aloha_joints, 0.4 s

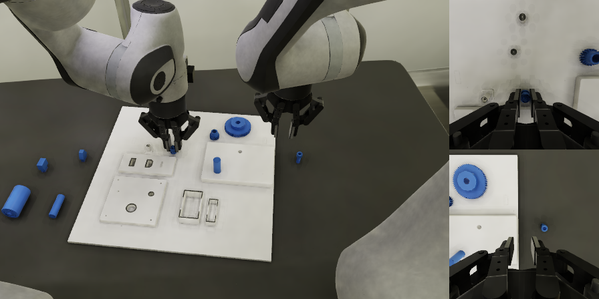R joints 11 -1 -5 -152 0 152 -25, 424 -206 106, 1 0 -100, -25 -97 -1, 25. L joints -11 25 -13 -129 12 153 -63, 489 22 33, 0 0 -100, -26 -97 0, 12. Camera -151 5 702, 67 -10 -74, -15 -99 0
[-0.188, 0.433, -0.226, -2.250, 0.210, 2.667, -1.108, 0.14, 0.198, -0.019, -0.093, -2.654, 0.001, 2.651, -0.430, 0.29]

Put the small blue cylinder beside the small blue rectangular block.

[-0.134, 0.311, -0.264, -2.295, 0.157, 2.593, -1.047, 0.00, 0.196, -0.050, -0.095, -2.666, -0.008, 2.614, -0.417, 0.29]
